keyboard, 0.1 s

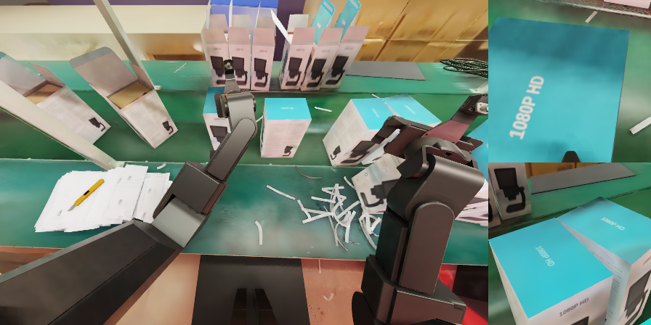R 390 273 248, 47 26 85, 88 -1 -48, 99. L -53 346 438, -22 56 80, 97 4 24, 0. Base. Camera 600, -1 86 50, 100 1 0

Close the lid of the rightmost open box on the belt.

L> f3
